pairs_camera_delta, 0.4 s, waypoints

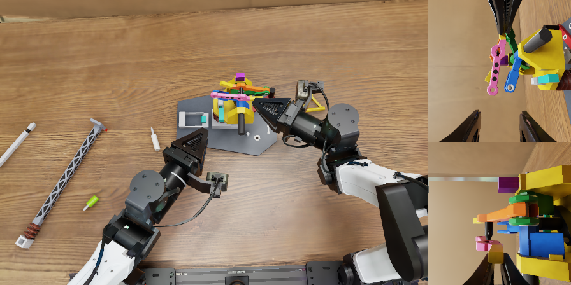R 96 -85 784, -85 -46 26, 11 33 94, 8. L -24 -9 735, 52 -75 42, -1 48 88, 32. Camera 900, -4 -33 -94

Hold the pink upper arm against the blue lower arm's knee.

R: position x=+0 y=-3 z=+2 rotation rx=+0.1 ry=+0.1 rz=-0.3 grip=-8 | L: position x=+0 y=+0 z=+0 rotation rx=+0.0 ry=+0.0 rz=+0.1 grip=-1
